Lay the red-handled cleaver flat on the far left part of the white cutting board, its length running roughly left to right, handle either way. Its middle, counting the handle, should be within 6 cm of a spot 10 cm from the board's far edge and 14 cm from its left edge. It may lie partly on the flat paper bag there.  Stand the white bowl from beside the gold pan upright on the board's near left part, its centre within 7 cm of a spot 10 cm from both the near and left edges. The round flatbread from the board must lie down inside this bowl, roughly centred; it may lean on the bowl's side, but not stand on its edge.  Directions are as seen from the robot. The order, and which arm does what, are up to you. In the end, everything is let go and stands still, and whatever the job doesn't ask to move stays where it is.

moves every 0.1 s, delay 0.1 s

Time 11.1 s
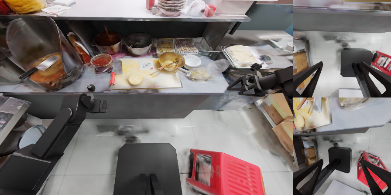C559 R618604319461589523591540499099e636570228 L435628303500598522600500504099e400593224

B520498500
B520498501
B520498501
B520499501
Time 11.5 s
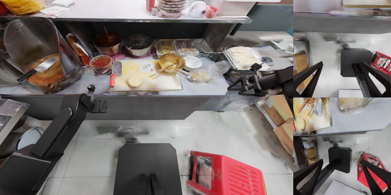C559 R618604319461589523591540499099e636570229 L435628303500598522600500504099e400593224

B520499501
B521498501
B521498501
B521498501
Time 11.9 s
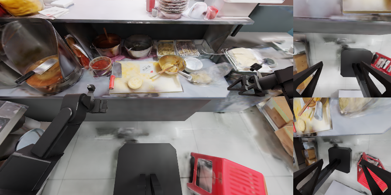C559 R618604319461589523591540499099e636570229 L435628303500598522600500504099e400593224

B521498501
B520498500
B520498500
B520498501
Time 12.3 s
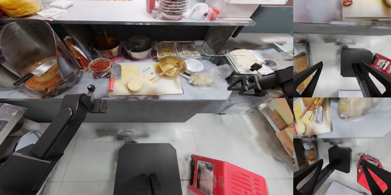C559 R618604319461589523591540499099e636570229 L435628303500598522600500504099e400593224

B520498501
B521498501
B521498501
B521498501
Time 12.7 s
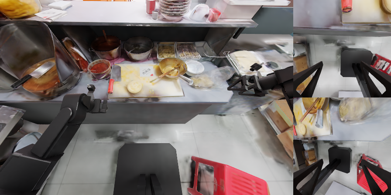C559 R618604319461589523591540499099e636570228 L435628303500598522600500504099e400593224

B521498500
B520498501
B520498501
B520498501
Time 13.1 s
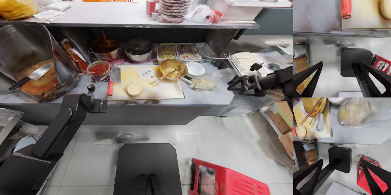C559 R618604319461589523591540499099e636570229 L435628303500598522600500504099e400593224

B520498501
B520498501
B520498500
B521498500
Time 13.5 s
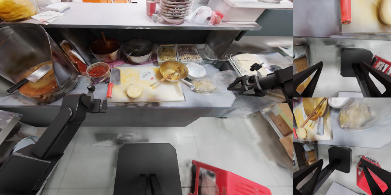C559 R618604319461589523591540499099e636570229 L435628303500598522600500504099e400593224

B521498501
B521498501
B521498501
B520498501
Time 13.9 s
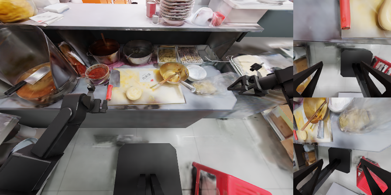C559 R618604319461589523591540499099e636570228 L435628303500598522600500504099e400593224

B520498501
B520498500
B520498500
B521498501
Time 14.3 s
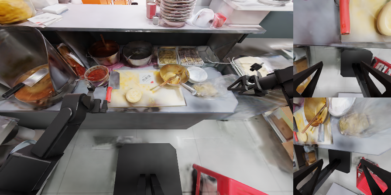C559 R618604319461589523591540499099e636570229 L435628303500598522600500504099e400593224

B521498501
B521498501
B521498501
B520498501
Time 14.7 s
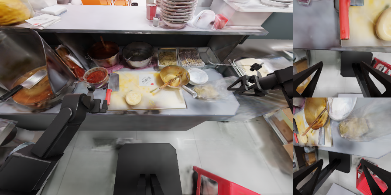C559 R618604319461589523591540499099e636570228 L435628303500598522600500504099e400593224

B520498500
B520498500
B520498501
B520498501
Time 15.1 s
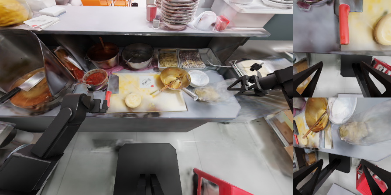C559 R618604319461589523591540499099e636570229 L435628303500598522600500504099e400593224

B521498501
B521498501
B521498501
B521498501
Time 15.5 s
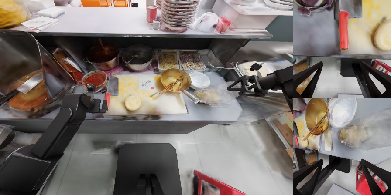C559 R618604319461589523591540499099e636570228 L435628303500598522600500504099e400593224

B520498501
B520498500
B520498500
B520498501
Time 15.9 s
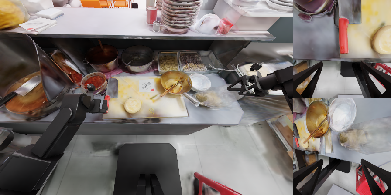C559 R618604319461589523591540499099e636570229 L435628303500598522600500504099e400593224

B521499501
B521499501
B521498501
B521498501
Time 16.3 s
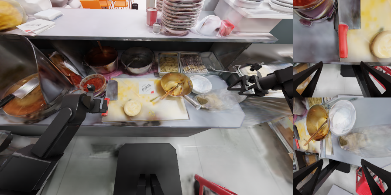C559 R618604319461589523591540499099e636570228 L435628303500598522600500504099e400593224

B520498500
B520498501
B520498501
B520498500
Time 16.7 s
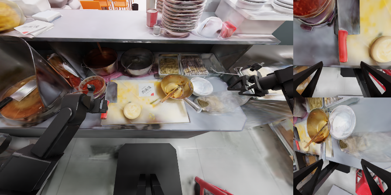C559 R618604319461589523591540499099e636570228 L435628303500598522600500504099e400593224

B516499500
B511499501
B506499500
hold
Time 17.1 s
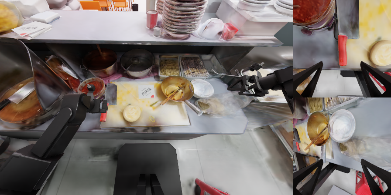C559 R618604319461589523591540499099e636570228 L435628303500598522600500504099e400593224

hold
hold
R502505506500500500492 L501505503501499500491
R503512512500499500492 L501510507502499500491
R508527528500500500475e500493528 L501520511502498500476e498498510
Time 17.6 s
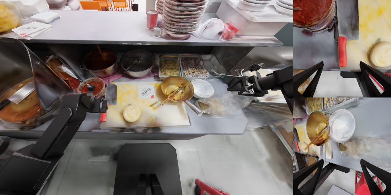C559 R618605319461590522592540500094e636569230 L434629304499597524600500504093e400593224

R510538540500500501479e497494541 L502528515502497500481e500499513
R514546540497500501468 L503531514500499501481
R517546542497503502480 L498530514501498501492
R506538533497502503483 L500527510500499500495
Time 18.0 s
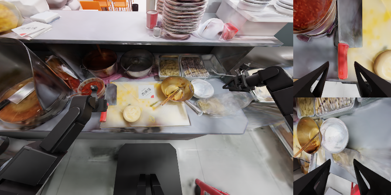C559 R623618334462590523593538504053e634568244 L434637310497596529600501507064e401593227

R502529521497502503494e490495533 L504525505
R503514508e499490516 L503516504e500499509
R503505502 L503511504e498498509
R503499501 L502506503499501501460
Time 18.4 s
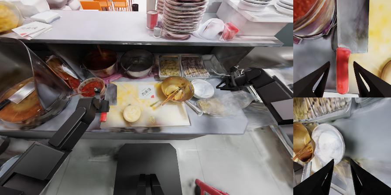C559 R623628341460589521591541502042e630568256 L436646312499596529600499507061e403595229

R503497502 L498504502499500501460
R502496502 L499502501500500500460
R502496502e503493501 L499502501500500500462
R501497502 L502496500499500500462
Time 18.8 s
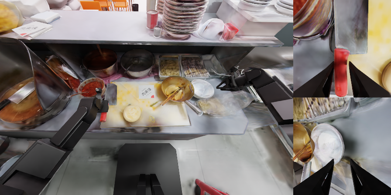C559 R624628341460589521591541501042e630568256 L436646313498596529600500507038e403595229

R502498500 L505491499499500500462
L512478500
L519466502
L521464506504502499490e493492516
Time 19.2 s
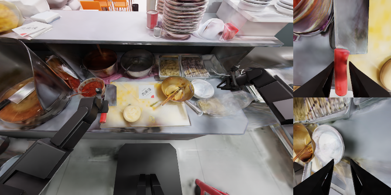C559 R624627342460589522591541502042e631566256 L437644310497597524600501509038e403595230

Re504491501 L518467510506502499490e491490519
Re504491501 L509478507504503500490
R503499499 L504488505503502500490
R501498502 L503493503
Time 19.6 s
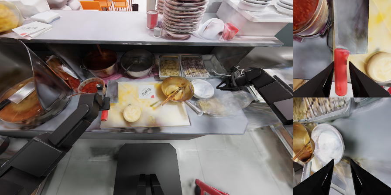C559 R624628341460589521591541501042e632565256 L441636311498596527600500508038e401593235

R499498502 L502493504
R498499501 L502492504
L502492504
L501493504
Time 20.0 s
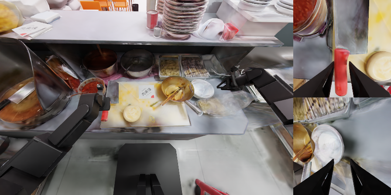C559 R624628342460589521591540502042e632565256 L442636311498596527600500508038e401593235

L500496503
L500498502
hold
hold
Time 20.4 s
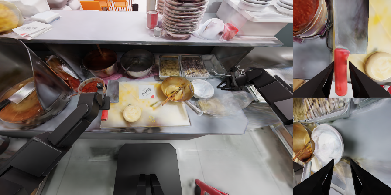C559 R624628341460589521591540501042e632564257 L442635312498596528600500507038e400592235

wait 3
R498506504 L501499501500504500490
R495513507 L501498502500508500490
R490523511 L502497504499517499490
R482534511 L502496508500525500490e474472514
R479534509 L499497512500527502490e474468521
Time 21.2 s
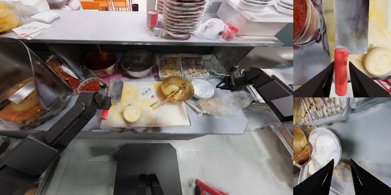C559 R624631345462589523592539502042e630565260 L445633313506596528599498487038e397589237

R484528505 L496499513499528503490
R492519502 L499502516498527501490
R493514501 L501504518498527501490
R493509501499500500460 L501506525499527501490
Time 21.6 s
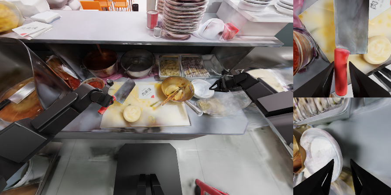C559 R621640347461589523592540501042e625568265 L449631318517595525583499444038e390578247

R492505501499500500460 L502507529498526501490
R492504501500499501473 L503511534498526502490
R492503501500498501493 L506513539498526501490
R494504500499499500493 L514517542498526500490
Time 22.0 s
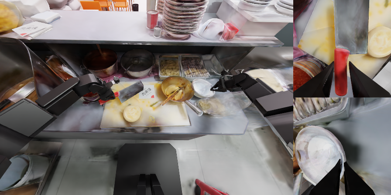C559 R620641347461589523592540501007e625568265 L451632329525596516549501413038e392571262

R494505500499500500494 L515519545498525501490
R497504500 L509523542497521501490
R502503499 L505524539496518501490
R513502499 L495525524496509501490
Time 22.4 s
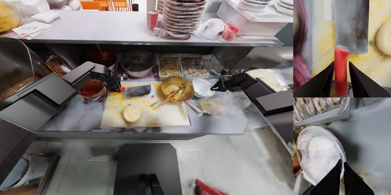C559 R620640348461589523592540501006e625568266 L459638345529595506509503400038e406567283

R524500499 L489522513496501501490
R524484499 L490519502
R517468499498503500494 L488514500497499502490
R504450496 L495506501
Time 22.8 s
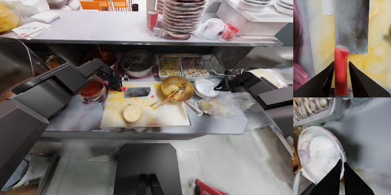C559 R626638347461590520592540499006e625565268 L457645350529596501502500400038e415563293

R502440491504498500494 L498502502
R496439481504496499494 L500502500499498500528
R490440477504496499494 L501502499499499500528
R489453481504495498494 L501498499499499499528
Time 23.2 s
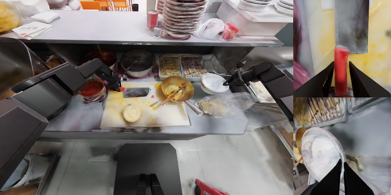C559 R627619342460589521591541496006e634561256 L455646351528596501502501400049e416562294

R492466487503496498494e517476481 L500496499499499499509
R494483494e511479493 L497487499499499499508
R501495494500497497494 L495479499499499499506
R500494501 L492473502501499498508
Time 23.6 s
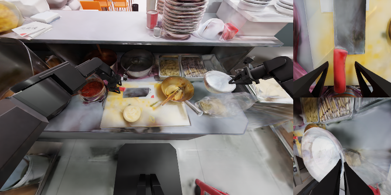C559 R625609337460589520591541499006e639554249 L456643350528596499501499400070e415561293

R500492502 L489473502501499499506
R500492502e504488502 L492481501501499499506
R500492502e504486502 L498487501
R504493500 L500494499
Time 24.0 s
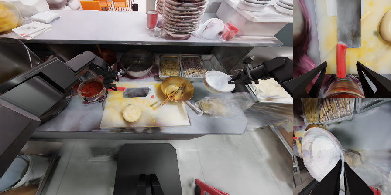C559 R624609337460589521591541500006e640553249 L453634351528596500501500400078e410559292

R501497500 L499498499e497496500
R499499501 L498500499e498496501
L495501498
L497502497
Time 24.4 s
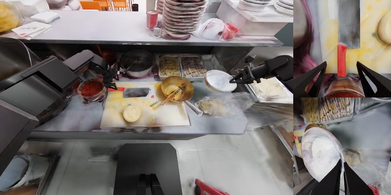C559 R625608337461589522592540501006e641551249 L453633351529596501501500400079e409558292

L497503497
L498503497
R501498501 L498503497
R500498501 L498503497
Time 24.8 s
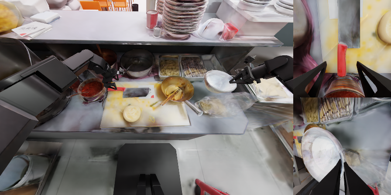C559 R625608337461589522592540501006e641551249 L453633351529596501502500400079e409557292

hold
hold
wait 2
R494500499 L502501492499499501500
R487500498500499500494 L505501484499498502500
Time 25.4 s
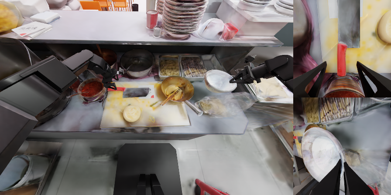C559 R625607338461589522592540500006e641551249 L452632351529596501503500400079e408558291

R468501494500495500494 L511503465500496503512
R454504491499494500494 L517502451500495503512
R438506487498491500494 L522501441500497504513
R429507487499490501494e495508507 L526498441501496504507
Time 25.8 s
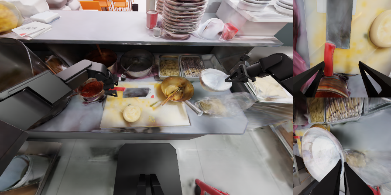C559 R612605336461590521592539503006e640552249 L455636334519598501515498401093e400565279

R422506487500489501494e492511511 L529498442501497503506
R419506486499488501494 L528500440500497502500
R418500491501488502494 L525503443500496502500
R421498492501489502494 L523504445500496503500
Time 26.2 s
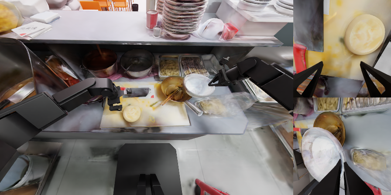C559 R589608332460590516592539511006e638555252 L462637314512599502523499403098e396571269

R430498492501490502494 L517503461500497502500
R436498492501491502494 L514501474500499500500e499503495
R455499494501494501494 L507499491e499495504
R467498496501495502494 L502498496
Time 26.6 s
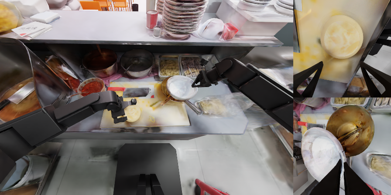C559 R566608330458590513590539520006e632562260 L467640299509600500529498404098e395576262

R484499498e496498509 L500494506
R491499500e498496507 L501494506
R495498501 L501495505
R497500500 L501496505
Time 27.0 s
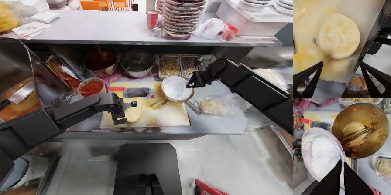C559 R560608329457589511589540523006e630562263 L467640298508600500528498404098e395575262

R498500500 L500497504
R498500500 L500498503
L500498502
L500498502
hold
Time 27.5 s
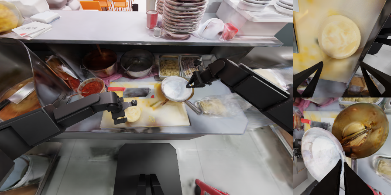C559 R560608329457589511589540523006e630562263 L468639299508600501528499404098e395575263

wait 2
L500502502
L499504503
L499508505
L498512508e503496509
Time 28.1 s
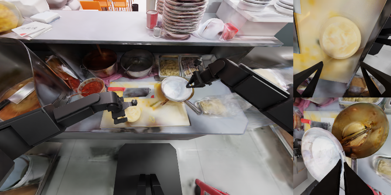C559 R560608329457589511589540523006e630562263 L468639300509600502528500404098e395575263

L497512506e502494510
L496509503
L499513499
L500518498
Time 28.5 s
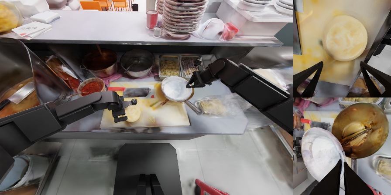C559 R560608329457589511589540523006e630562263 L467642303509600503528501404098e396573266

L500518498
L504515496
L510511496
L511509497e509503508
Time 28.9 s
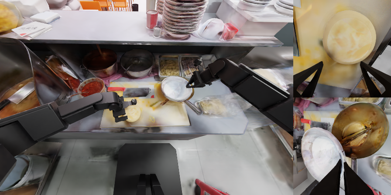C559 R560608329457589511589540523006e630562263 L467645304508600504529501404098e397574267

L513508497e510503510
L513505500
L509502501
L509503500
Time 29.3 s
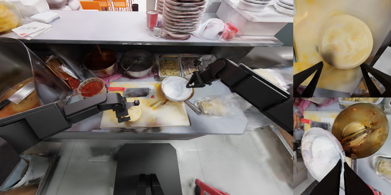C559 R560608329457589511589540523006e630562263 L470647304508600503528501404098e399575269

L509504500
L510504500
L510503500
L508504500e506498509
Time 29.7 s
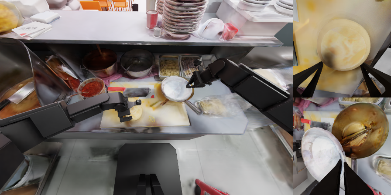C559 R560608329457589511589540523006e630562263 L473647305508600503528501404098e401576270

L506506500e506498509
L504508499
L503508498
L503506497
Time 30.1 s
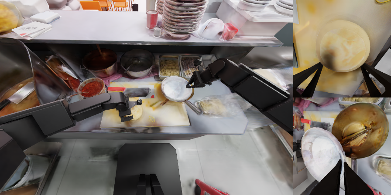C559 R560608329457589511589540523006e630562263 L474647305508600503528501404098e402575272

L502505497
L502505497
L502505497
L502505497
L502504497
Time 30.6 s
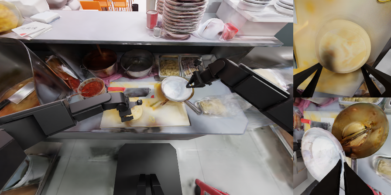C559 R560608329457589511589540523006e630562263 L474648305508600503528500404098e402575272

L502502497
L501502497
L501501498
hold
L501500499500500500471
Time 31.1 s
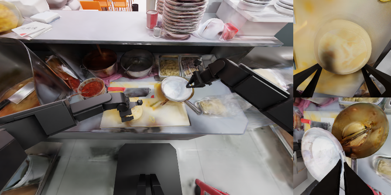C559 R560608329457589511589540523006e630562263 L474649305507600502528500404099e403576272

L501499499500500500471
L500499499500500500477
L500499499500500500477
L500500499500500500477
L500498499
L500497499
L500493500
L500489500
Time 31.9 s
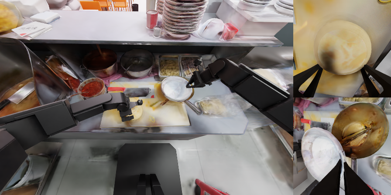C559 R560608329457589511589540523006e630562263 L474649305507600502529500404094e403576272

L501484501
L501481502
L501481504e494487507
L499482507e493484508
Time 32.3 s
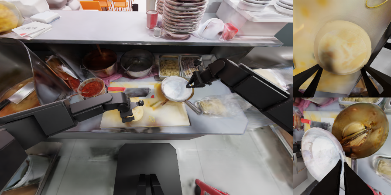C559 R560608329457589511589540523006e630562263 L476646303508600500528497404094e403575273

L496486508503501500490
L498492503
L497495502
L497495502
